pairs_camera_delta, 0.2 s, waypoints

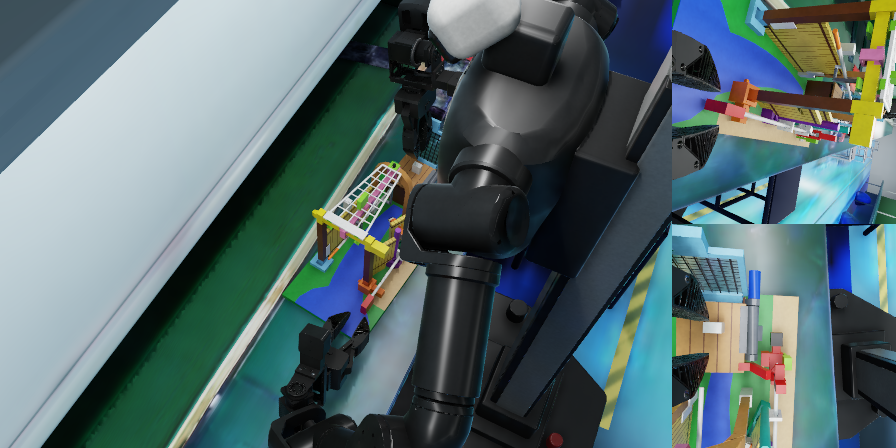R 181 -160 1444, 14 70 70, -54 65 -54, 28. L 38 189 1310, 42 -50 75, 91 27 -32, 28. Camera 1265, 0 -56 -83

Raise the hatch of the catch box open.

R: position x=-5 y=-2 z=+13 rotation rx=+1.3 ry=+3.6 rz=-0.7 | L: position x=+0 y=-2 z=+6 rotation rx=-1.3 ry=-0.4 rz=+4.6 grip=+2
